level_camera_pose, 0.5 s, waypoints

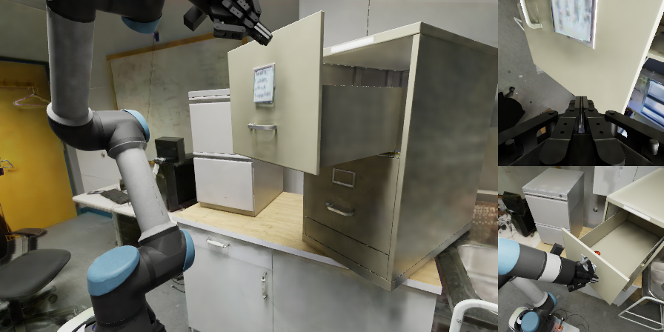R 30 -141 518, 77 64 -3, 60 -70 40, 1. Camera 580, -1 23 97, 100 4 0
R508465380577564497560430540001

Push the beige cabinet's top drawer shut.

R515471384578563501559428537000
